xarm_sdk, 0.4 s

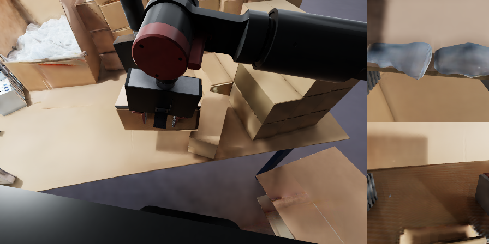R 379 114 176, 16 20 -97, -16 97 18, 70. L 492 139 183, -5 -19 -98, -16 97 -18, 69. Base. Head 10 52. Camera 105 9 539, 61 9 -79, 16 -99 1
right.set_servo_cartesian([379.0, 113.7, 176.4, 169.5, 10.8, -172.8])
right.set_gripper_position(850)
left.set_servo_cartesian([492.3, 139.1, 183.2, -169.4, -4.6, -171.8])
left.set_gripper_position(843)
base.move(0.0, 0.0, 0.0)
head.move(9.9, 52.0)

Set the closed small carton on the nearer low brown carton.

right.set_servo_cartesian([379.6, 113.9, 176.7, 169.5, 10.8, -172.8])
right.set_gripper_position(845)
left.set_servo_cartesian([492.9, 139.2, 183.8, -169.4, -4.6, -171.8])
left.set_gripper_position(850)
base.move(5.4, -19.2, 0.3)
head.move(9.9, 51.9)
